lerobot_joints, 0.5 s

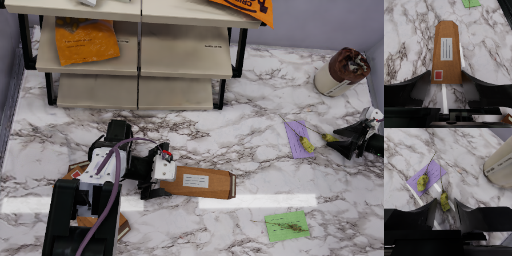R joints -25 121 72 -19 -59 -66, 440 -362 32, 54 69 -48, 79 -61 2, 45. L joints -5 118 62 -34 67 90, 315 139 18, -9 -91 -40, -99 10 0, 80. Camera 144 210 858, 35 -15 -92, -3 -99 15
{"right_j1.pos": -24.6, "right_j2.pos": 120.7, "right_j3.pos": 72.5, "right_j4.pos": -18.7, "right_j5.pos": -58.8, "right_j6.pos": -65.5, "right_grip.pos": 43, "left_j1.pos": -5.2, "left_j2.pos": 117.9, "left_j3.pos": 61.8, "left_j4.pos": -34.0, "left_j5.pos": 66.8, "left_j6.pos": 90.3, "left_grip.pos": 77}

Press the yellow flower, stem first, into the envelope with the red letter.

{"right_j1.pos": -24.7, "right_j2.pos": 122.1, "right_j3.pos": 71.6, "right_j4.pos": -17.7, "right_j5.pos": -57.2, "right_j6.pos": -64.9, "right_grip.pos": 44, "left_j1.pos": -5.5, "left_j2.pos": 117.9, "left_j3.pos": 62.4, "left_j4.pos": -32.9, "left_j5.pos": 66.0, "left_j6.pos": 89.6, "left_grip.pos": 64}
